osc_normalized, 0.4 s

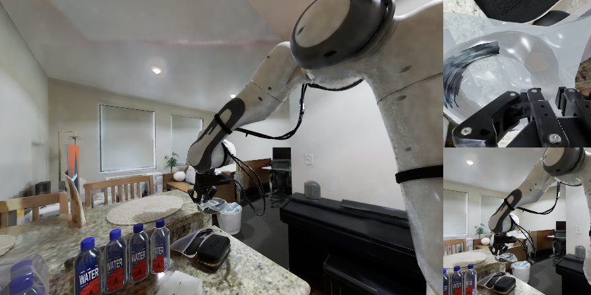R 626 -55 185, 22 -5 -97, 29 96 2, 19. Camera 112 325 445, 70 -71 1, -71 -70 -2

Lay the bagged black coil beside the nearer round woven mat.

[0.296, -0.053, 0.010, 0.003, 0.003, 0.085, 0.99]
